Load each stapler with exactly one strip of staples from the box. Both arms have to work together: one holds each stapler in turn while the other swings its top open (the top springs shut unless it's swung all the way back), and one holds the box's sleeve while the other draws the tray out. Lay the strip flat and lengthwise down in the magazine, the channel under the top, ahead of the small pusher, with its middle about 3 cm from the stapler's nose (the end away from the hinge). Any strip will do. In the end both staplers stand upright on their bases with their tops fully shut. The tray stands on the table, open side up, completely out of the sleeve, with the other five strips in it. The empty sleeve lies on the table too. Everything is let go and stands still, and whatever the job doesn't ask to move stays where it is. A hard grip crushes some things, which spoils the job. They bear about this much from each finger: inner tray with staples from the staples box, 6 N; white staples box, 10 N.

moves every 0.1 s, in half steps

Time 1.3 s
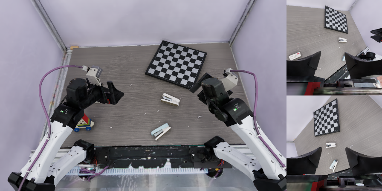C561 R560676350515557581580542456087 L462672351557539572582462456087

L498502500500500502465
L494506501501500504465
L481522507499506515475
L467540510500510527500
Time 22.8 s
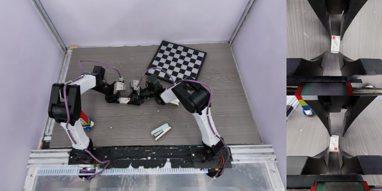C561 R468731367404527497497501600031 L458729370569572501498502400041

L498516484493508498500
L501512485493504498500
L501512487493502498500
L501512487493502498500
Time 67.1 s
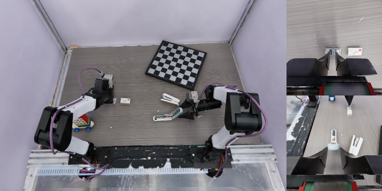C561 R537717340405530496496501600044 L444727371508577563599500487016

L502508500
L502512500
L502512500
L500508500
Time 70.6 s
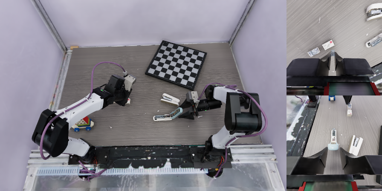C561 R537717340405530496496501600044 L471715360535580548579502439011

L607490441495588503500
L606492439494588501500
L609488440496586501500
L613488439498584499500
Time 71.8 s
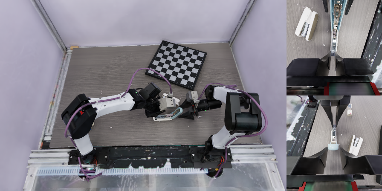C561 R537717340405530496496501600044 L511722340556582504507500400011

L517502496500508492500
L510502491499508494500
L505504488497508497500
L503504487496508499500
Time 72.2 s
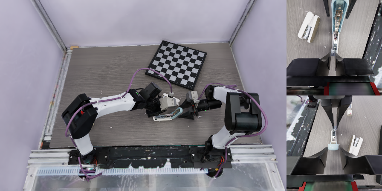C561 R537717340405530496496501600044 L513721341558581505507502400011

L503504487496508499500
L501504487496508499500
L500502490496506499500
L499502494
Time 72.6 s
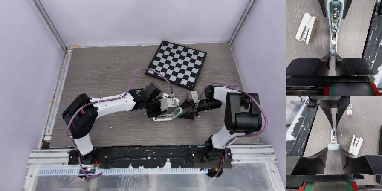C561 R537717340405530496496501600044 L513722340559580502504500400011

L497502497
hold
L496502501
L496502501
L496502501
L496502501
L496502501
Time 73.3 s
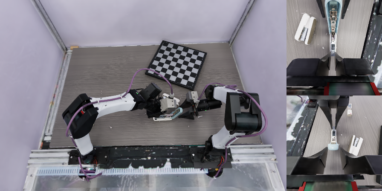C561 R537717340405530496496501600044 L513722339560580501503499400011

hold
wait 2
L502502501
L506504501
L511506501
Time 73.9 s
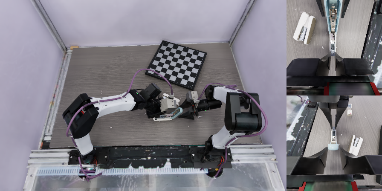C561 R537717340405530496496501600044 L513723339559581501503499400011

L513504503
L513500503
L514492505
L514490505
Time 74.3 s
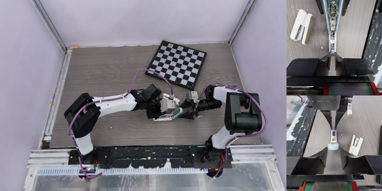C561 R537717340405530496496501600044 L513724339558582500503498400011

L514490505
L514490505
L514490505
L514490505
L512490505
L508492508
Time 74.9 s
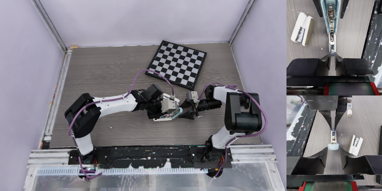C561 R537717340405530496496501600044 L514724338558581500502499400011

L504494507
L501496506
L499498504
hold
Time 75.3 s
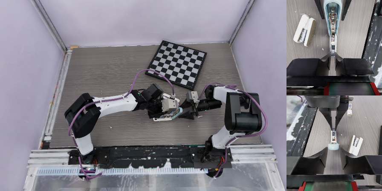C561 R537717340405530496496501600044 L515723339559581501503499400011

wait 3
L498502499500496502500
L499504496500492502500
L499504496500492502500
L499504496
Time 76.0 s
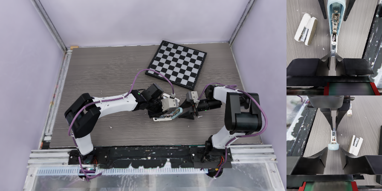C561 R537717340405530496496501600044 L515723340559581504506500400011

L501502494
L499504494
L498502492
L498504492
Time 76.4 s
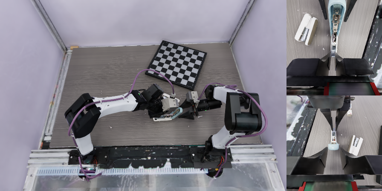C561 R537717340405530496496501600044 L515723340559581504507500400011

L496504493
L497504495
L495502497
hold
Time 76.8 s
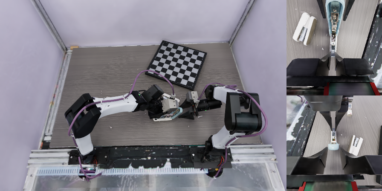C561 R537717340405530496496501600044 L515724339558581504507500400011

hold
hold
L500496502
L500496502
L500496500
L500496500
L500496502
L500496502
L500496500
L500496502
L500496500
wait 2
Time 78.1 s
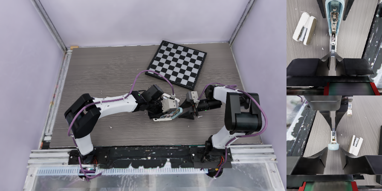C561 R537717340405530496496501600044 L515724339558581504507500400011

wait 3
L502502500
L502504500
L504504499
L504506501
L504506501
L504506501
L504506501
L504506501
L504506501
L504506499
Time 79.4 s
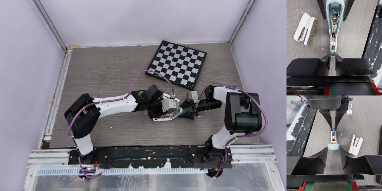C561 R537717340405530496496501600044 L515723339559581504507500400011

L504506499
L502506500
L502506500
L502506500
hold
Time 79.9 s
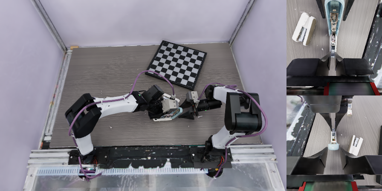C561 R537717340405530496496501600044 L515724339558581504507500400011

hold
L500496502
L500496502
L500496502
L500496502
L500496502
L500496502
L500496502
L500496502
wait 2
L500498502500500498540
